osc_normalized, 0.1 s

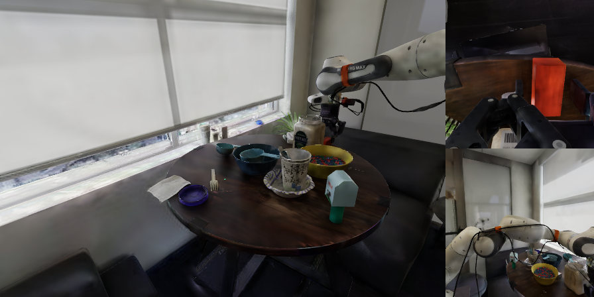R 664 -344 24, -1 0 -100, -99 11 1, 55. Camera 307 623 401, 68 -62 -39, -69 -72 -6

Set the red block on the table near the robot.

[-0.001, 0.000, -0.002, 0.000, 0.000, 0.000, -0.27]
